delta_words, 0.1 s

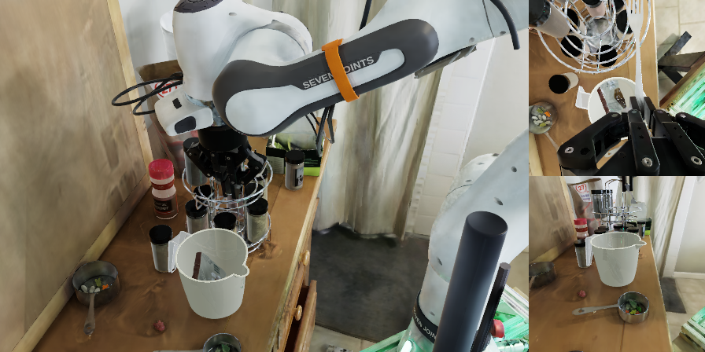R -57 558 732, 6 99 13, 94 -1 -35, 11. Camera 797, 0 59 81, 100 0 0

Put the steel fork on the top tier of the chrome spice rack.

R left 5 down 33 away 5 tipleft 1 close 11
